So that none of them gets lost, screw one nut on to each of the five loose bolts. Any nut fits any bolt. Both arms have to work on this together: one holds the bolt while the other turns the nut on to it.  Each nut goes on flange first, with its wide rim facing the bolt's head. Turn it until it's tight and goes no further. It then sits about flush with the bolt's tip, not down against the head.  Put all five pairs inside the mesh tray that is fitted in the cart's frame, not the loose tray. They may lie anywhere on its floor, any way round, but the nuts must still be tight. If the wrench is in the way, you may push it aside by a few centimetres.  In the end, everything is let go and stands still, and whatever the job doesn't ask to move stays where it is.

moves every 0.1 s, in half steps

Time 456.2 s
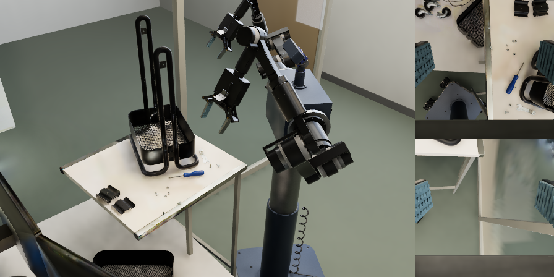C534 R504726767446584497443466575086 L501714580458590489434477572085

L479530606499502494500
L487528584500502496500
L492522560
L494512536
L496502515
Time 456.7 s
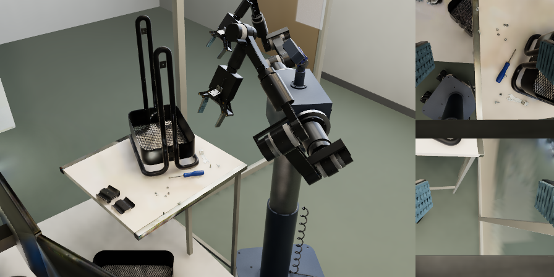C534 R504726767446584497443466575086 L499720597461591490434479572085

L497498503
hold
hold
L497498499
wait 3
L500500500499500498460
L500500500499500498460
L500500500500500500460
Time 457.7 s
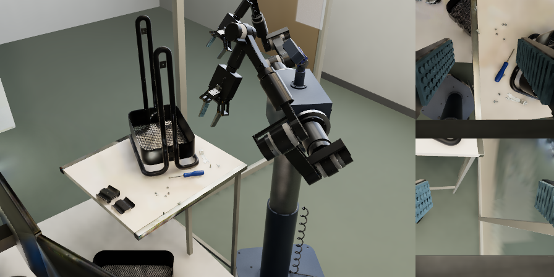C534 R504726767446584497443466575086 L498719598460591490434479572057

L500500500500500500465
L500500500500500500485
hold
hold
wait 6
L492508501501498497500
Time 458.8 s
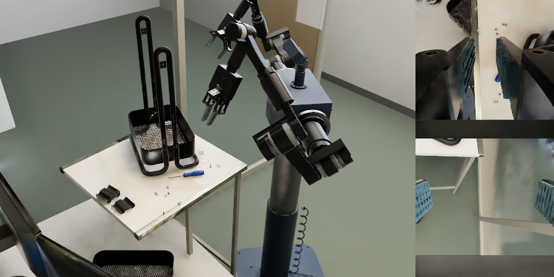C534 R504726767446584497443466575086 L498720598460591490434479572020

L470532502506496493500
L445564500510492489500
L427598497512488484500
L417632495513484481500
L417658491513480479500
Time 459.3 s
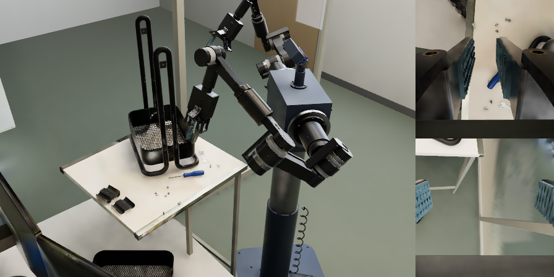C534 R504726767446584497443466575086 L481744597474596496424482562020

L426680486511480475500
L441700485510480474500
L459704481507478477500
L480690480504480479500
L496666482503486481500
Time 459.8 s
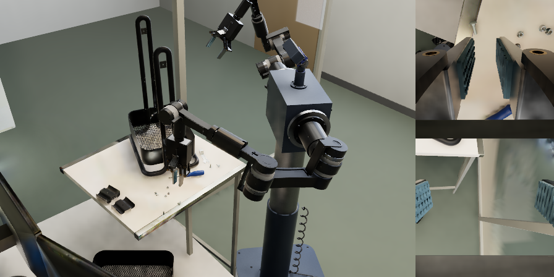C534 R504726767446584497443466575086 L469794592495600500411495546020

L504632485501490487500
L507578490500492491500
L505530498
L500504500
hold
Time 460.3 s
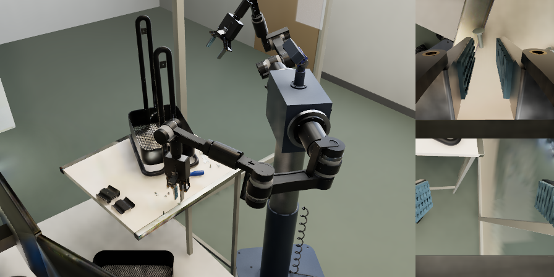C534 R504726767446584497443466575086 L470808590500600500409500541020

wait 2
L500502500
L503504501
L503504501500496500500
L501504502
L500506500500496500500
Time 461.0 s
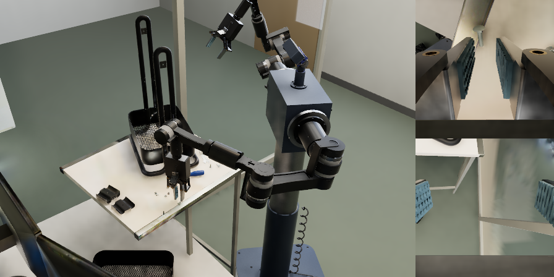C534 R504727767446584497443466575086 L470809591500600500408500540020

L502506499
L503504501
L503504501500496500500
L500506500
L500506500500496500500
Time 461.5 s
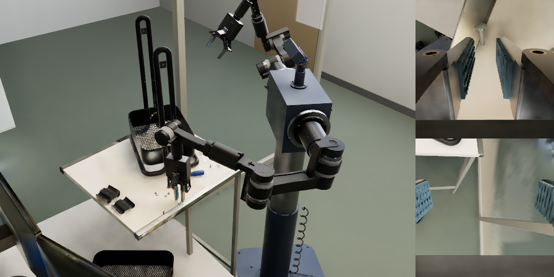C534 R504727767446584497443466575086 L471810591500600500407500537020

L503504501
L503504501
L502504499500496500500
L500506500
L500506500500496500500
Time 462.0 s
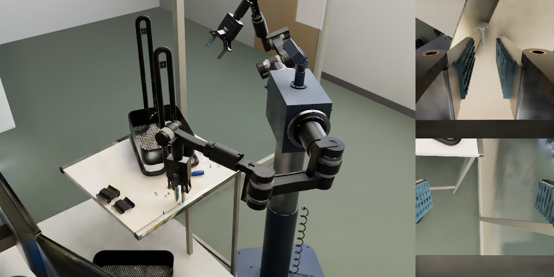C534 R504727767446584497443466575086 L471811591500600500406500534020

L503504501
L503504501
L501506502500496500500
L503506501
L502504499500498500500
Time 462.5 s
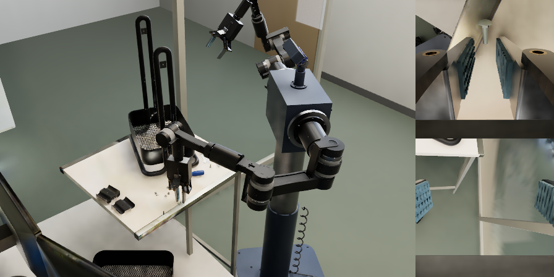C534 R504727767446584497443466575086 L471812592500600500405500531020

L500504500500496500500
L501504502
L500504500
L500500500
hold
L500500500
L499498498
L502496499
hold
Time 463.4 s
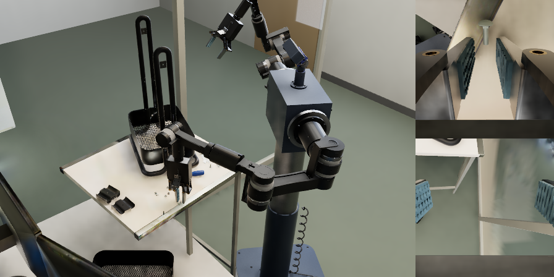C534 R504727767446584497443466575086 L472813592500600500405500530020

hold
L499500498500500500480
L499500498500500500480
L500500500500500500490
hold
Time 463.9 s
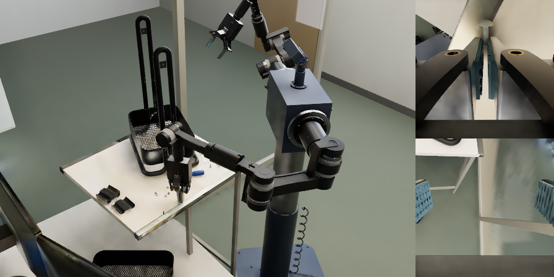C534 R504727767446584497443466575086 L472813592500600500405500530004

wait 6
L500464500
L500430500
L497452499500548500497
L498486501500596500497
L501500502500556500497
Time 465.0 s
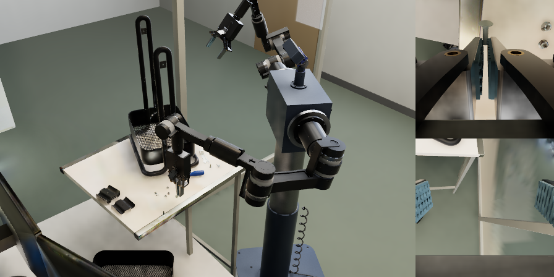C534 R504727767446584497443466575086 L471804592500600501422500563004

L500500500500508500497
hold
hold
L506496513504504500497
L518480547514518502497
L536460587526536504497
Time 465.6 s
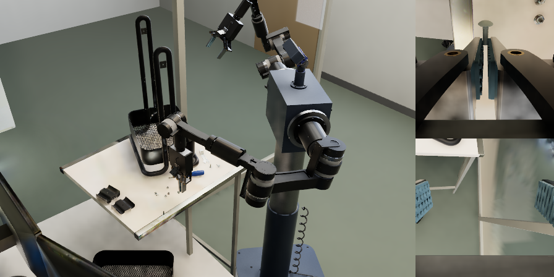C534 R504727767446584497443466575086 L475801599500600508432494573004

L557440615536546506497
L581424630542552506497
L598414629543554507497
L611412619540550506497
L608416597537544505497
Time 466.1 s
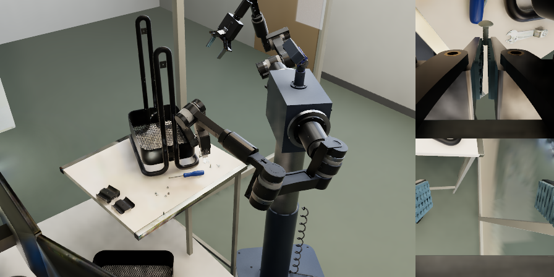C534 R504727767446584497443466575086 L499780631507590543474460588004

L590434570530534504497
L556458539517518504497
L524484514504506500497
L503498503
hold
